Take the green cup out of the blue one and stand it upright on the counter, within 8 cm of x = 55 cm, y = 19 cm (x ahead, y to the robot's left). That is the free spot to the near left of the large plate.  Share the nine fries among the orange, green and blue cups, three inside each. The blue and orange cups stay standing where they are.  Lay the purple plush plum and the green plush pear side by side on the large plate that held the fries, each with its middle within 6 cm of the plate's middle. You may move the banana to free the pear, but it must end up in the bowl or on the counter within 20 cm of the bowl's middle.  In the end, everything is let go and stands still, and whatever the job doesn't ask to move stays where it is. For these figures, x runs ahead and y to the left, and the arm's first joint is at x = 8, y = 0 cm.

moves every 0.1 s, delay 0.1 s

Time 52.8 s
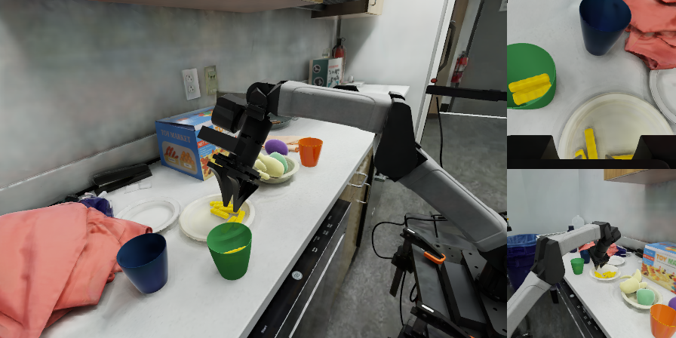C527 R483583359453576455422488561026

R499492502
R499493502
R499493502
R499493502
R499493501
R499493501
R498494501
R498494500
R499494501
R498494501
R498494500
R499494501
R499495501
R499495501
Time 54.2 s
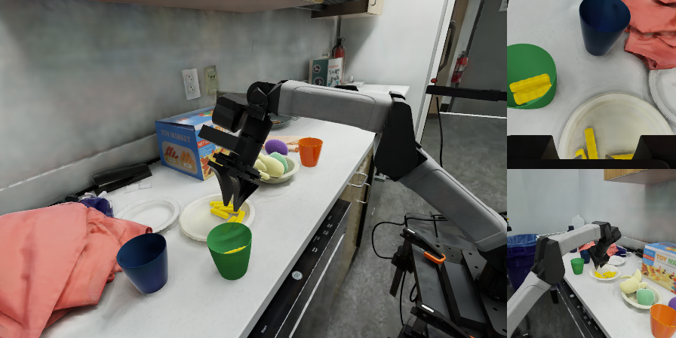C527 R483583359453576455422487561026

R499498501
hold
R500504500
R500504500
R500504500
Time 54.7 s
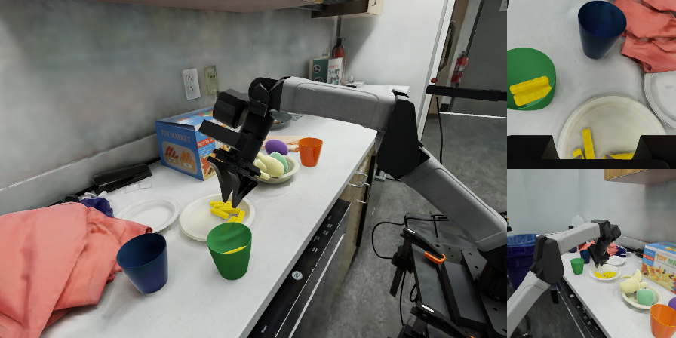C527 R483581359451575456422485561026

R501504500
R501504500
R495509493500499498500
R491514487
R490515487
R490522485499499496500
R492526486499499495500
R494526491499500495500
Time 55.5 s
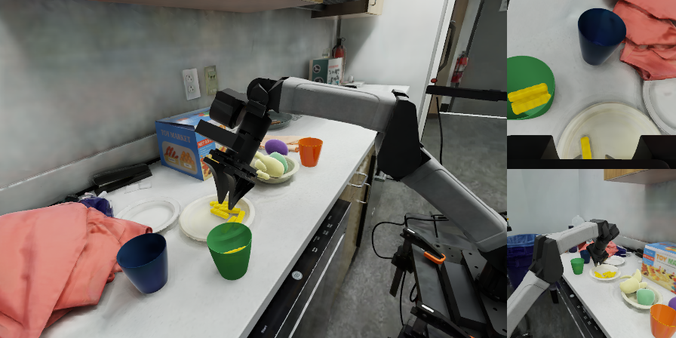C527 R480580357450574455422484560026

R495530495499500494500
R497533496499501493500
R498536496499500493500
R498536496499500493500
R499533496499500493500
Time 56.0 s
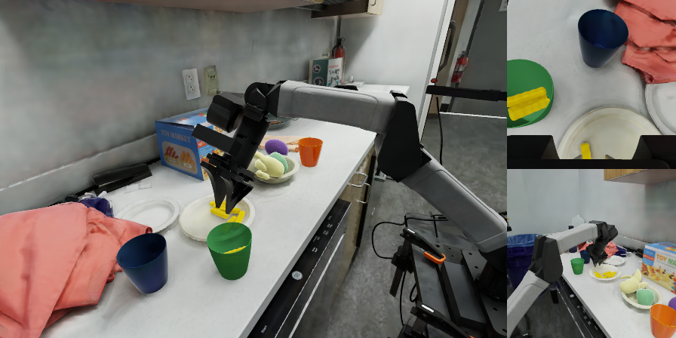C527 R479582355450574455422484560026

R498530496499500494500
R498531496499500494500
R499531496499500493500
R500529495499500493500
R500527495499500494500
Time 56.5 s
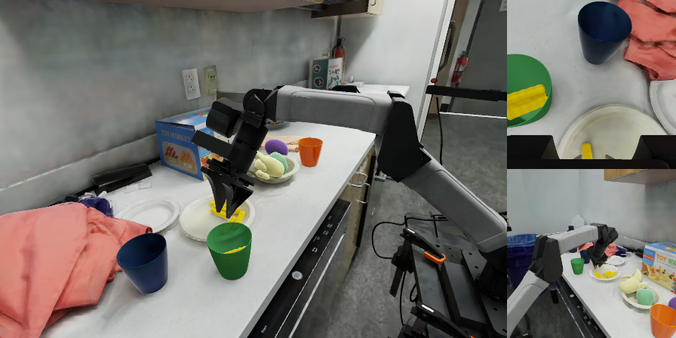C527 R479584355451574455422485561026

R499527495499500494500
R500527495499500494500
R500524495499500494500
R500523496500500494500
R501520498500500495500
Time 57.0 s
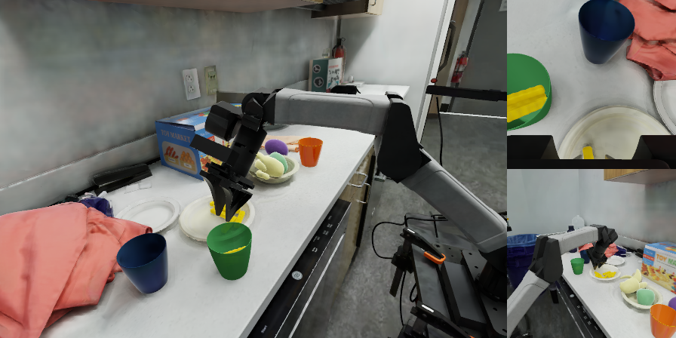C527 R479587354452575454421487561026

R501512501500500497500
R502502502
R501497503
R501497503
R501497502
R501497502
R500497501
R500497501
R500497500
R500497500
R500497500
R500497500
R500498500
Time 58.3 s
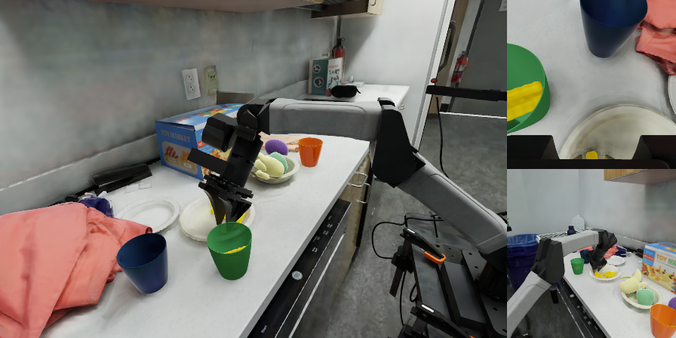C527 R479592354455576454421490560026

R501499499
R502501499
R502501499
hold
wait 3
R501501500500500499474
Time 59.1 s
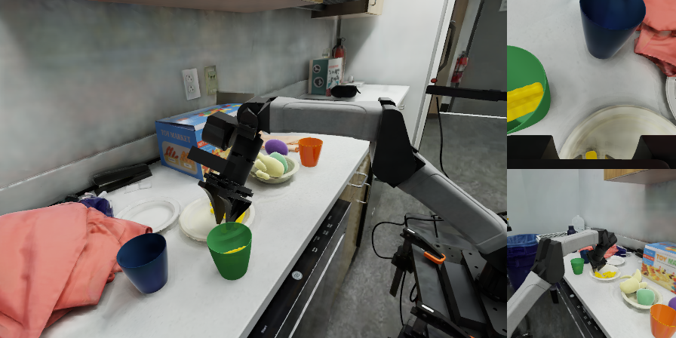C527 R479591354455576454421490560026

R501501500500500500474
R500500500500500500487
hold
hold
hold
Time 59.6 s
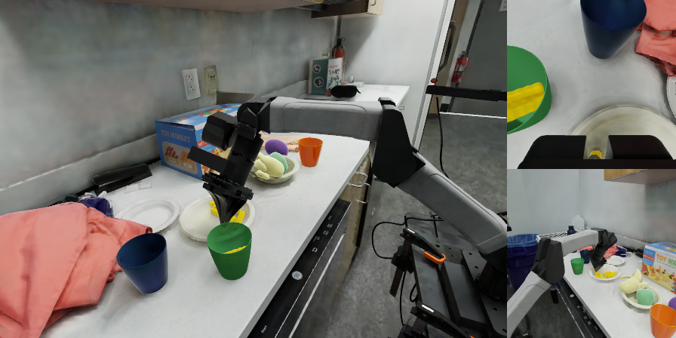C527 R479591353455576454421490560000

R499484501502500503500
R498468501503500507500
R496441500505501514500
R495416500507502521500
R485399489504510526500
R474393480501517529500
R461415468494525525500
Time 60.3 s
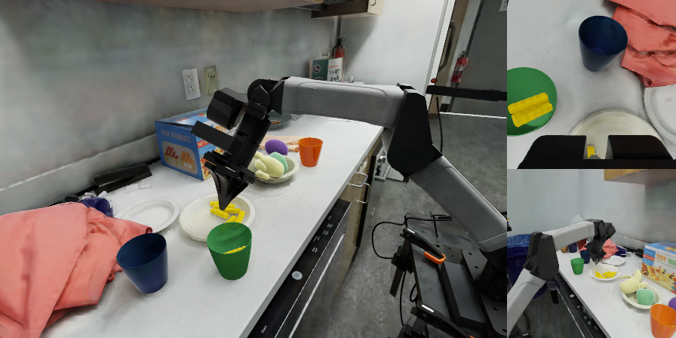C527 R479575353445572458425480563000

R452442459488529520500
R450469457482533514500
R451482461479536511500
R452480466478538511500
R451477468478539512500
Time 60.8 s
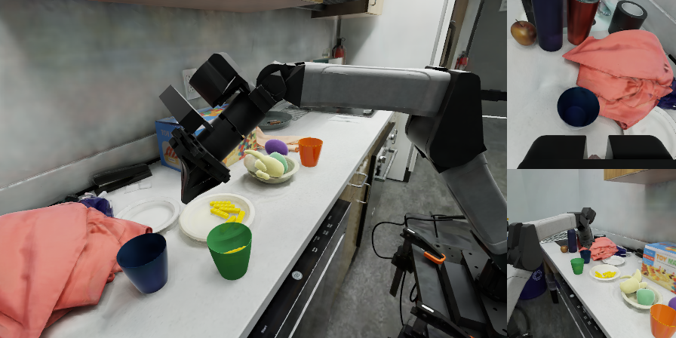C527 R465562336424559472453479586000

R452485471479536511500
R455493473480534509500
R467502482484526505500
R477505491488520503500
R488502499492513502500
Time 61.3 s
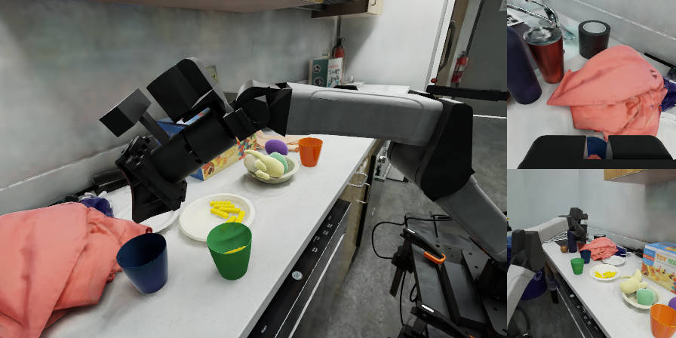C527 R450561322413549492487495599000

R494498502495509501500
R497496502497505501500
R497496501498504501500
R499501501498502500500
hold
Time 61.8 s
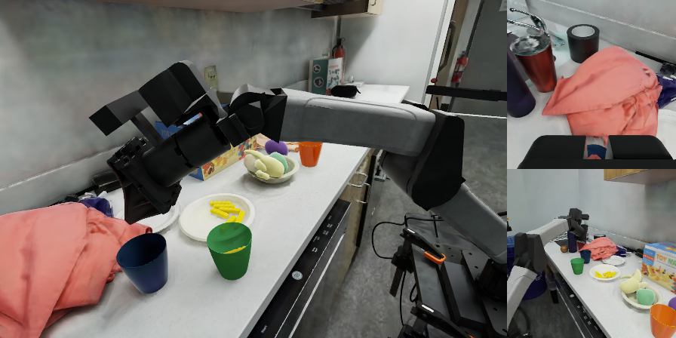C527 R449561323412548497496498600000

R499502500
R499502499
R499502499
hold
hold
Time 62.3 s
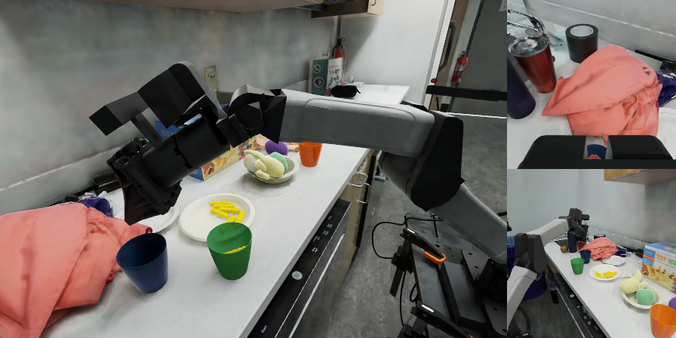C527 R448561323412548497497500600000

hold
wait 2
R505488508502497503527
R510477515504494505527
R524480527508484504522
R535470540512476505500
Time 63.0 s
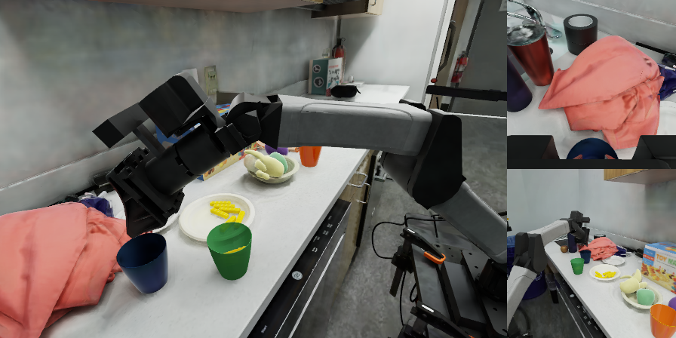C527 R450567325415553497496499600028

R542459547515468507500
R541453546516464510500
R543462538517460507500
R549479529518458502500
R552499525516458496500
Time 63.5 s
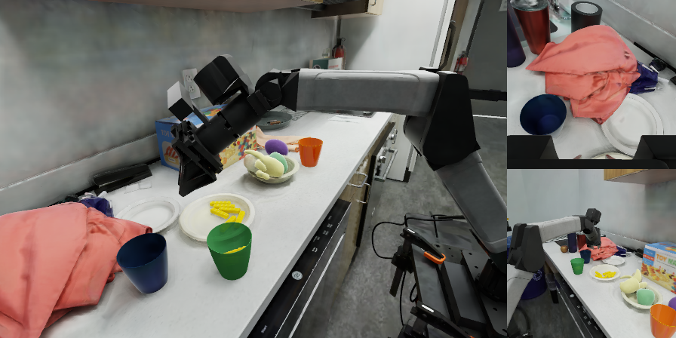C527 R464563350419555482468484593027

R554508523514458493500
R544519514508463492500
R535540508503469488500
R527556496498477484500
R520556489494484484500
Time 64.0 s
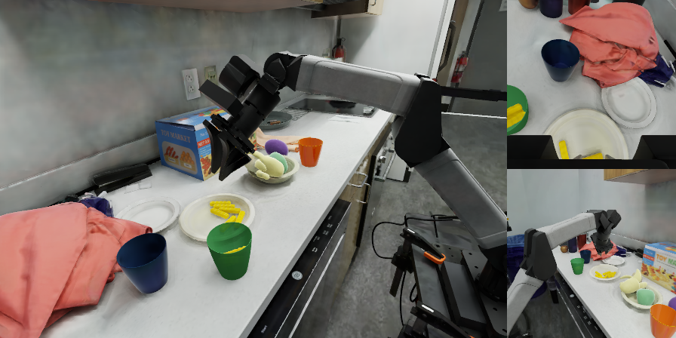C527 R478567364434566464436476573027

R515539484494488489500
R508518487495492495500
R503501490497494500500
R501496491497495502500
R500496492498495502500
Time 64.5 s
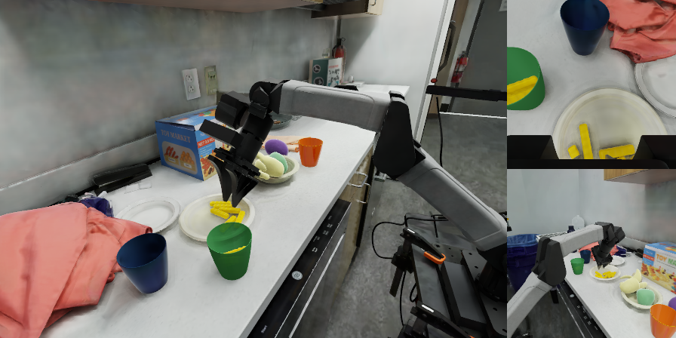C527 R482582362448573456428490568027

R500497492498496502500
R499496492498496502500
R499497493498496502500
R499497493498496502500
R499498495499497502500
